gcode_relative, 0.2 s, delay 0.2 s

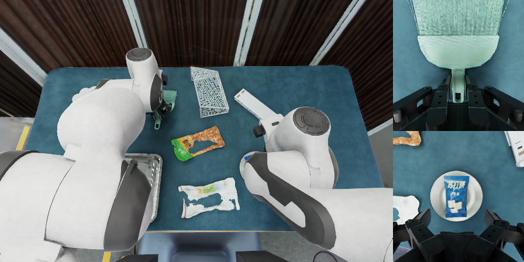R 386 -244 118, -1 -1 -100, 29 -96 1, 85. L 610 137 25, -11 1 -99, -12 -99 1, 19. Camera 216 -15 849, 36 0 -93, -3 -100 -1

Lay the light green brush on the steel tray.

T1 G91 G1 X0.0 Y0.0 Z0.0 A0.0 B0.0 C0.0 S84.8
T2 G91 G1 X0.2 Y0.2 Z8.3 A0.0 B0.0 C0.0 S0.3
